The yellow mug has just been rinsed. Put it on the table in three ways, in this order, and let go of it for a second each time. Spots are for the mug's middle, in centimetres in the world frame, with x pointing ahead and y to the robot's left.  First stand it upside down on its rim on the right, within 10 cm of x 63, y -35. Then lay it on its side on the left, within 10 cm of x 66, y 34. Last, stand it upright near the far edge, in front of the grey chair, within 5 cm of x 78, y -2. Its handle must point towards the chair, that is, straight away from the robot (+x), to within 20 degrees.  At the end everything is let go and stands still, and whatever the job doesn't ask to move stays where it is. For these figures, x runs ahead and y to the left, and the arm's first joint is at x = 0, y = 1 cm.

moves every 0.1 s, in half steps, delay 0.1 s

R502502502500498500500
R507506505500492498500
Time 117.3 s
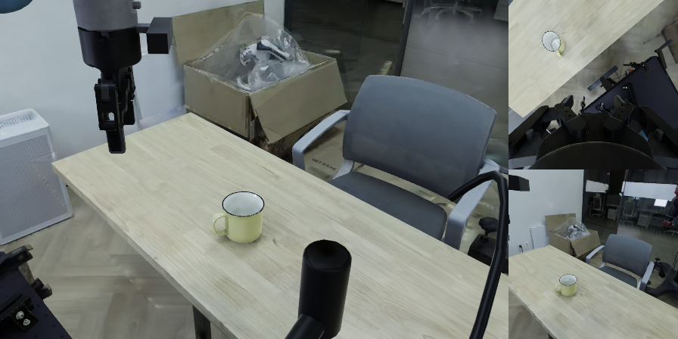C533 R453580394497600497510497401085

R517514511500482498500
R526522516501470496500
R531530523501460496500
R534536527501452494500
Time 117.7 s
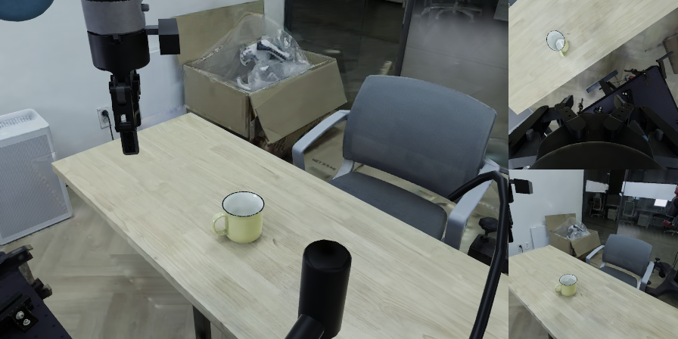C533 R457582396499600497522497403085

R538542530501446494500
R542546532499440492500
R543550537499436492500
R541554540497432492500
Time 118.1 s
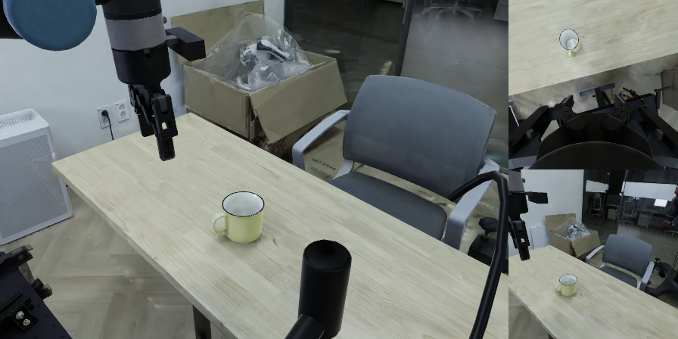C533 R465589402505600499554496416085

R539556540497432492500
R535558539496430489500
R533558539494430489500
R529558539494432489500
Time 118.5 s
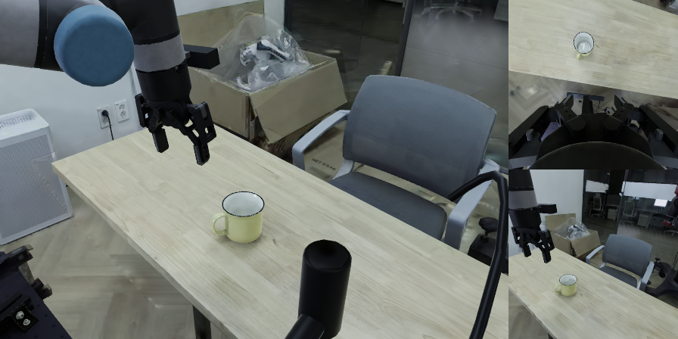C533 R473598409512599501584490447085

R525556536492434489500
R519552533491438491500
R516548531491442491500
R512544526493450493500
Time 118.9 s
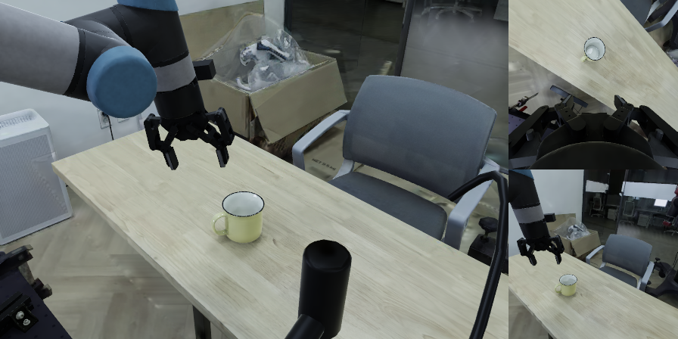C533 R478607416519598503597481485085

R507540521493456493500
R504532517493464493500
R500526512495474495500
R499518508496484497500
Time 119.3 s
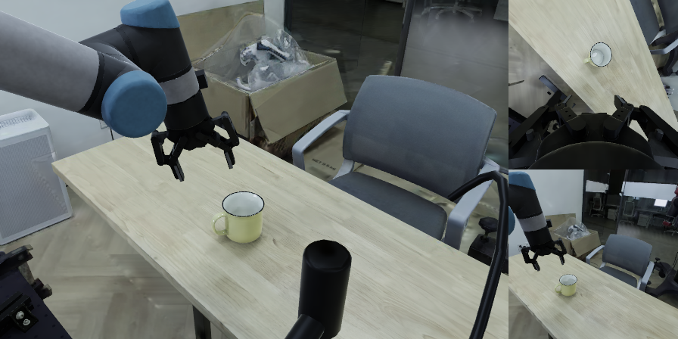C533 R480613420524597505596476512085

R498512502498492500500
R496506499
R496506497
R496504499
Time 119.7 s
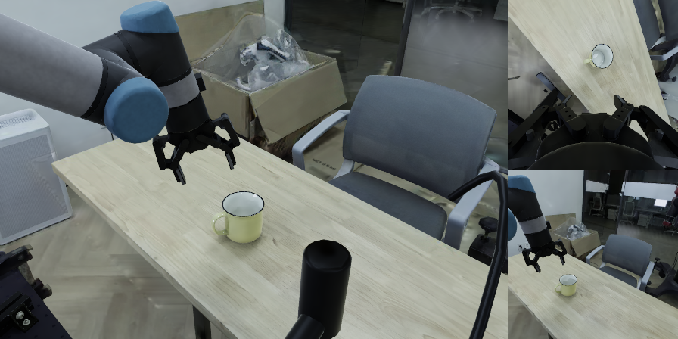C533 R480614421524597505595475517085

R496504497
hold
R498504500
R501506504498494500500
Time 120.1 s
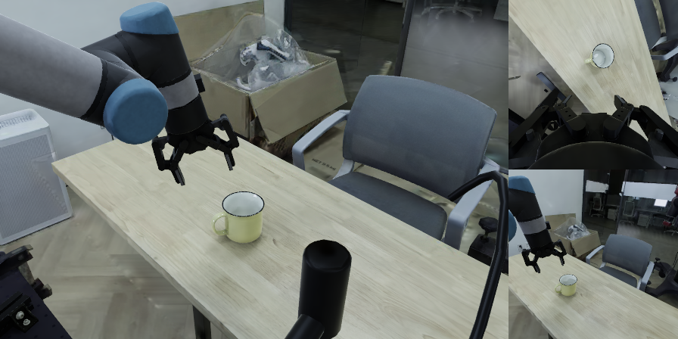C533 R480614421524597505595476517085

R503512508496484497500
R504518513495474495500
R506524517495466493500
R505530521493460491500
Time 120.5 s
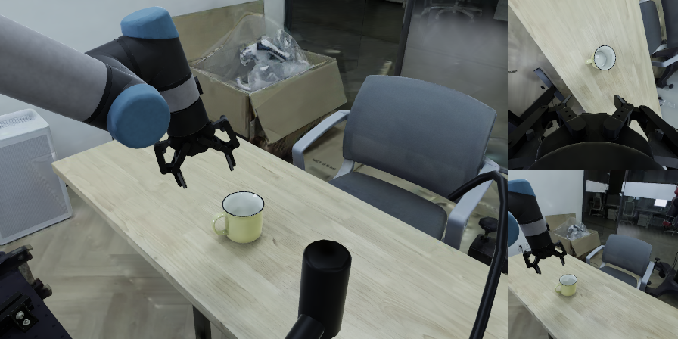C533 R480617422525597506592474528085

R505536523492454489500
R502540527490448488500
R502544527488444486500
R500544528486440486500
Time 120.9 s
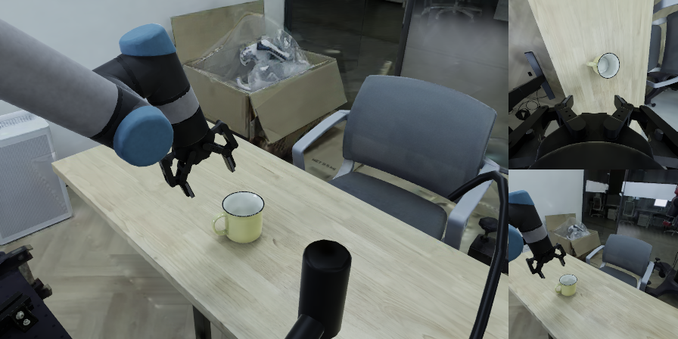C533 R481623427530595509578470555085

R498546528484438484500
R494546527482436483500
R490546525483436481500
R489544523481438481500
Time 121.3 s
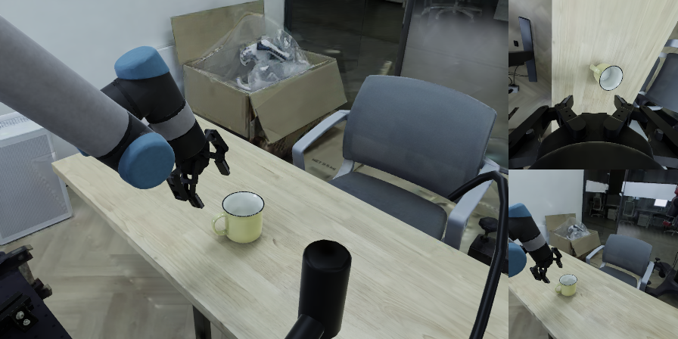C533 R481631432536593512547471583085

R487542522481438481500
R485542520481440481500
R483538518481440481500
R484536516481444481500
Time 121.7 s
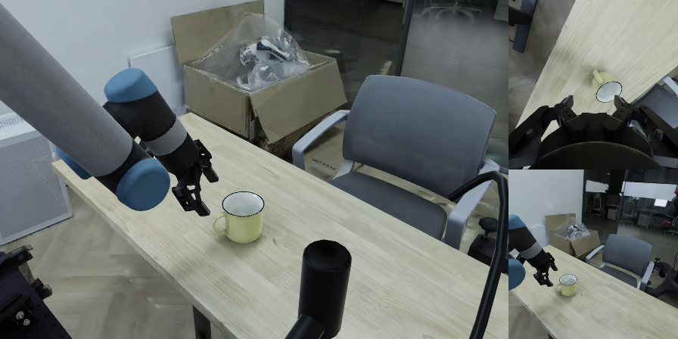C533 R479638436541590517507478597085

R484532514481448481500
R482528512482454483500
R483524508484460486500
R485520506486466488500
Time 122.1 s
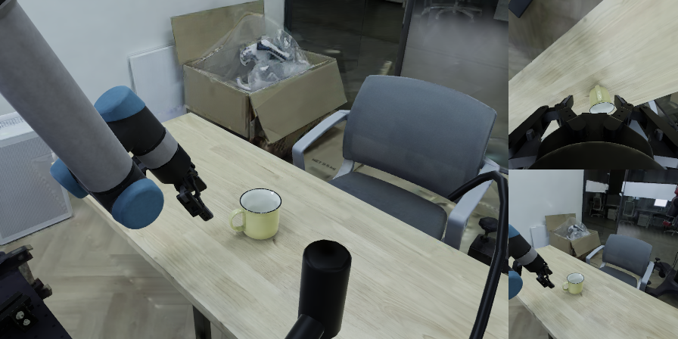C533 R476644439545587521474491596085

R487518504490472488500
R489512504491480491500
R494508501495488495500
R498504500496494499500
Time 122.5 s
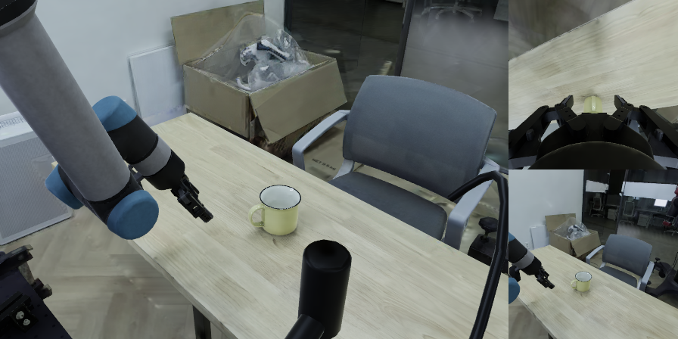C533 R474646440548585523458499591085

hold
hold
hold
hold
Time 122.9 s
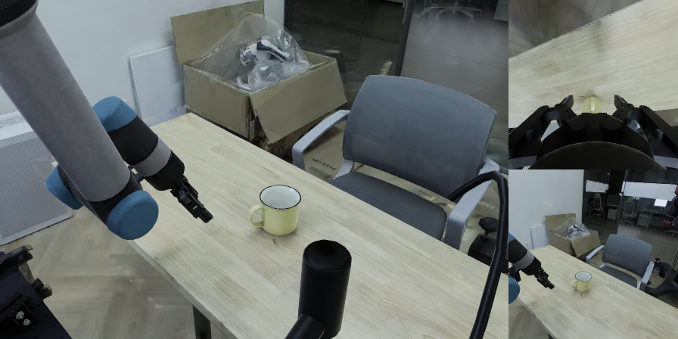C533 R474647439547585523457500590085

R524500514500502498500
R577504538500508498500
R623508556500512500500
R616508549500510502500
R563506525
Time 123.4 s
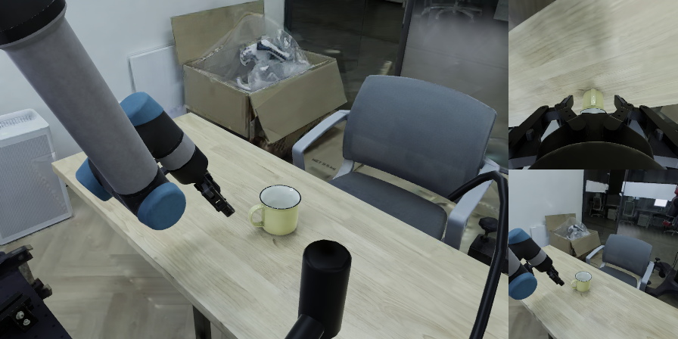C533 R488647446549585521461500592085

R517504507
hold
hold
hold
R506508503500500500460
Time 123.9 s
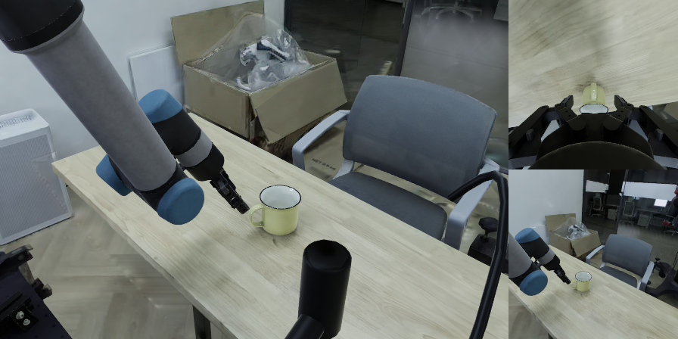C533 R493648448548585520462500592085

R514514504500500500460
R517518507500500500462
R517518507500500500477
R511512506500500498491
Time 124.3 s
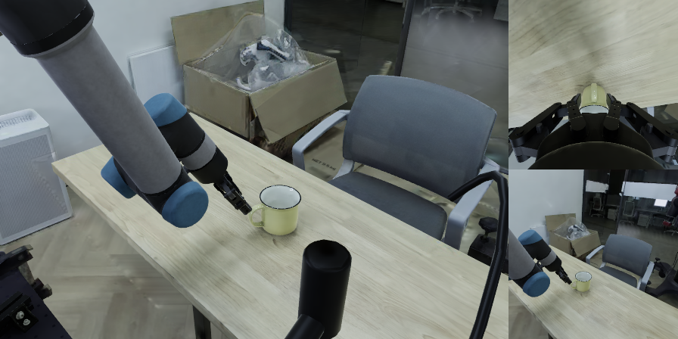C533 R495650449548585520462500592050

R511510506
R509510505
R511512506
R510512503
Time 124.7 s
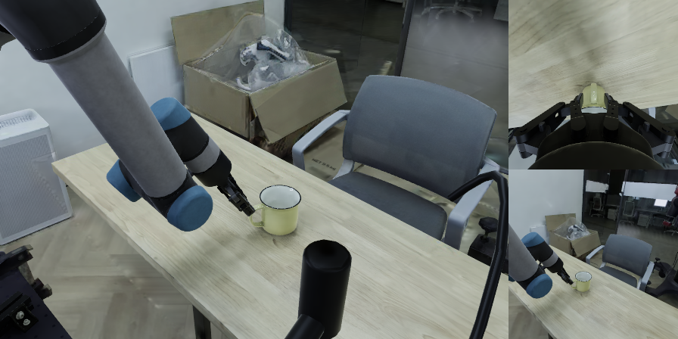C533 R497652450549585520462500592045

R510510503
R508510503
R508508503
R508508503
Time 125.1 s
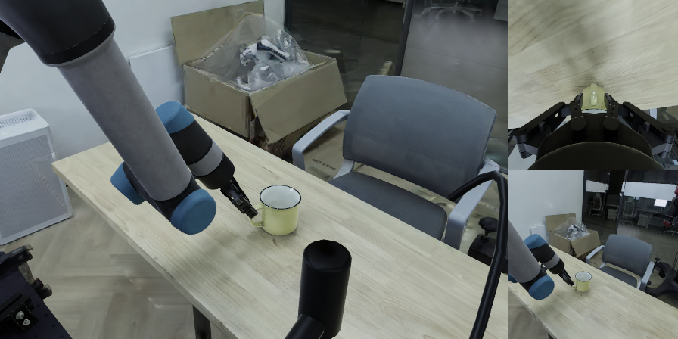C533 R498655451549585520462501592045

R508508503
R506508503
R506506503
R506506503
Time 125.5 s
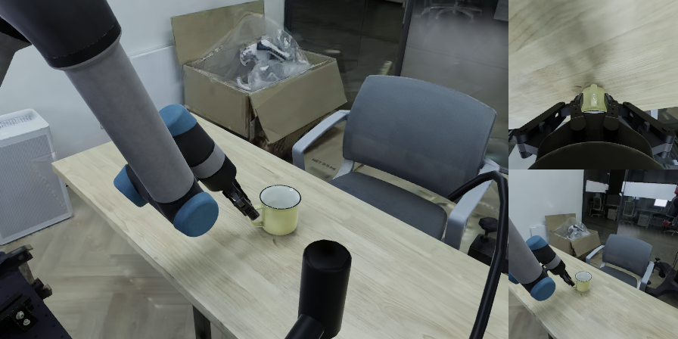C533 R499656451549585520462501592045

R506504503
R504504501
R504502501
R504504501
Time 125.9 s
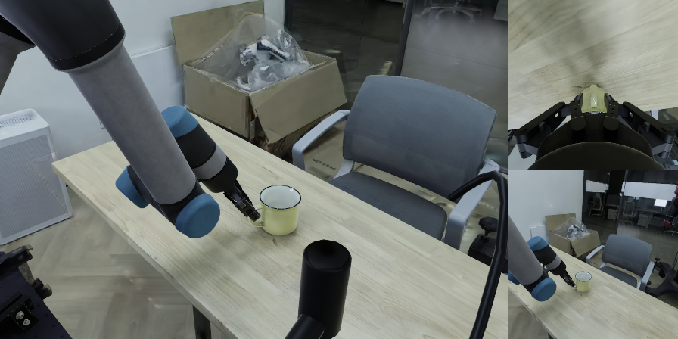C533 R500657451549585520462501592045

R504504503
R504504503
R504504503
R504504503
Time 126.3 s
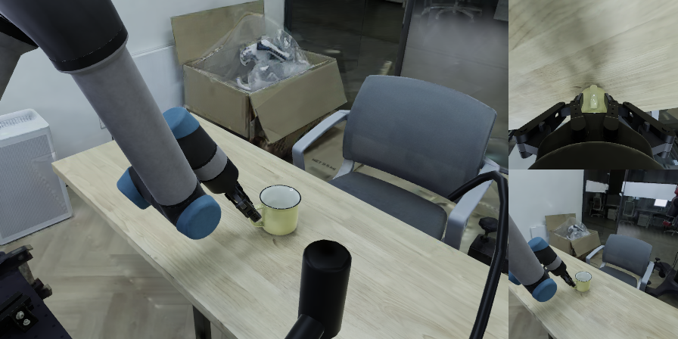C533 R500658451549585520462501592045

R504504503
R506504501
R506504501
R504504501
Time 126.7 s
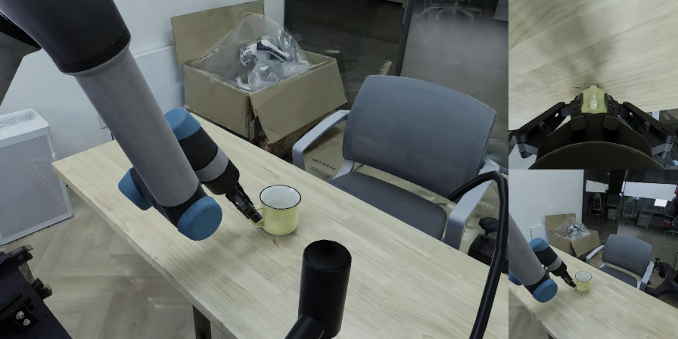C533 R501659452549585520462501592045

hold
hold
hold
hold
R502500500502500500460
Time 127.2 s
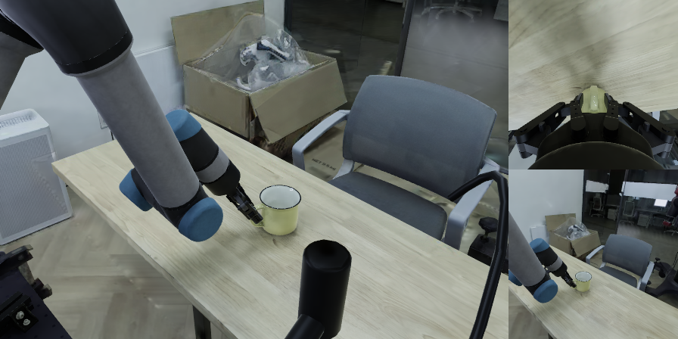C533 R501659452549585520462501592045

R502500500502500500460
R500500500500500500460
R498500500500500500472
R498500500500500500485
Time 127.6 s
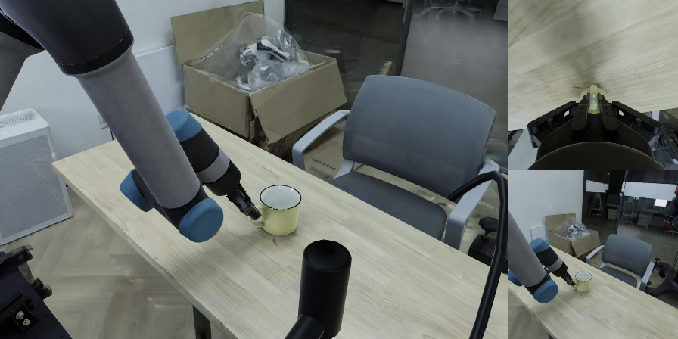C533 R501659452549585520462500592015

R500500500500500502485
R500500500500500500485
hold
hold
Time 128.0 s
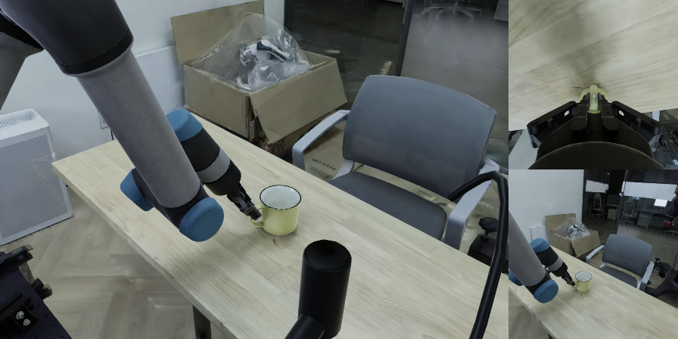C533 R501659452549585520462500592015

hold
hold
R500490500497500506490
R498480500497500510490
R498472500494500515490
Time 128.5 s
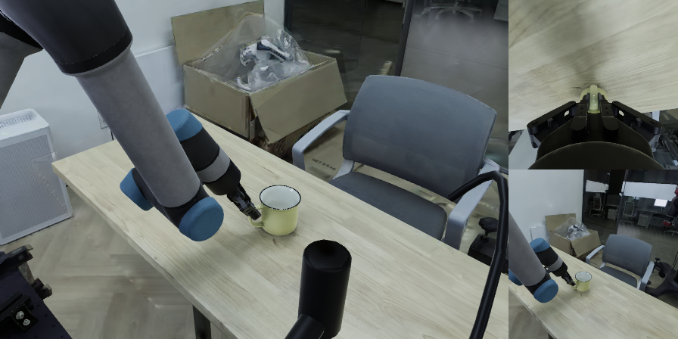C533 R501658452547586520462500592015

R500470500494500515490
R504468503493506517490
R504468503493510519490
R504466503493520523490
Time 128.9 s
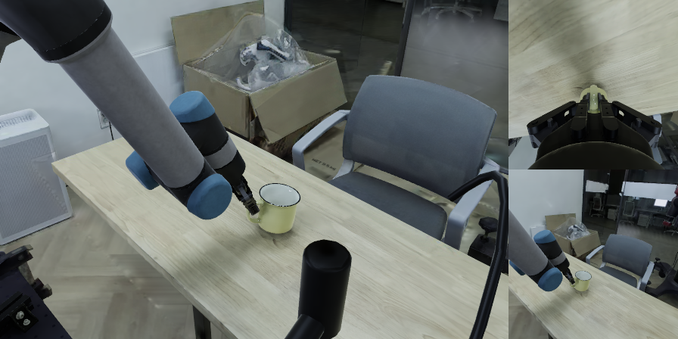C533 R500654451537592514463500593015

R502466500492526525490
R504468501494532525490
R504470501497536524490
R504472503499538524490
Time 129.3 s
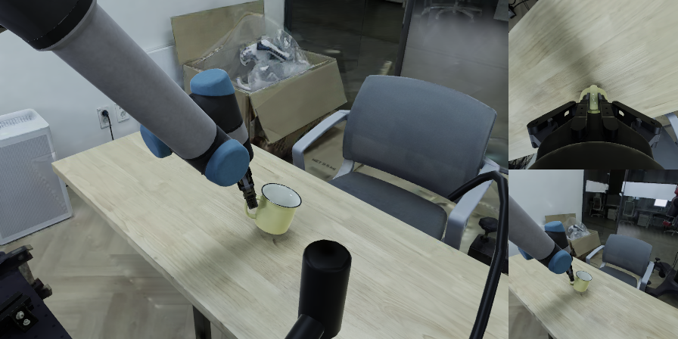C533 R500650451523597504479501598015

R504474503499540522490
R504474503501538522490
R504472503501540520490
R502472502503540521490
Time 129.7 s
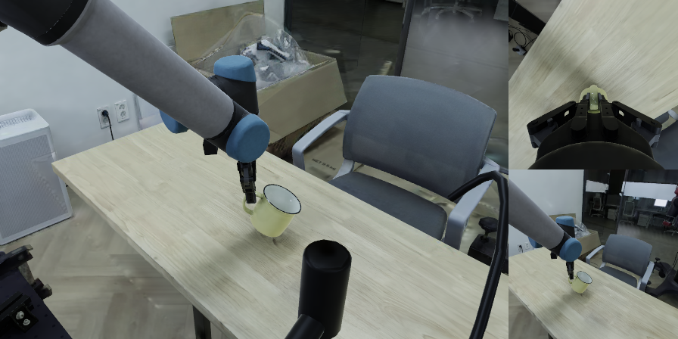C533 R499647451508600499503501600015

R504472503505540519490
R504474503507540519490
R503474505507540519490
R503474505509540522490
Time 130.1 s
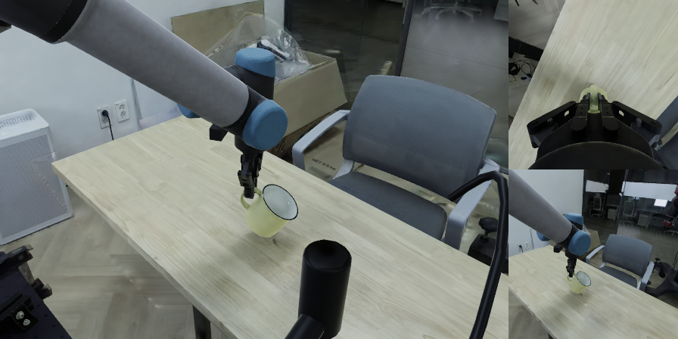C533 R499643451494600501528501596015

R503474505511538522490
R504476503513536522490
R504476503515534522490
R504476503519530525490
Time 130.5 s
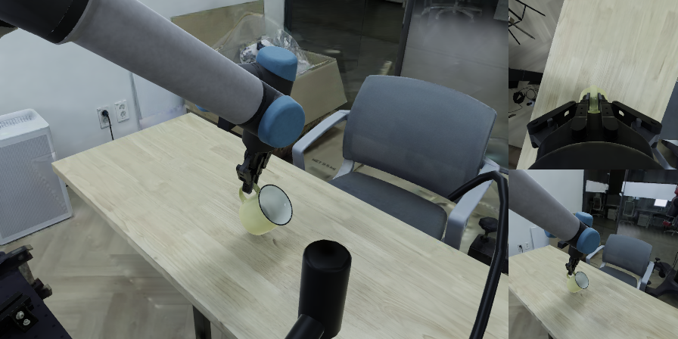C533 R498640451480598510550501587015

R503474505522524529490
R503482505516512518490
R506488503507504507490
R504496503
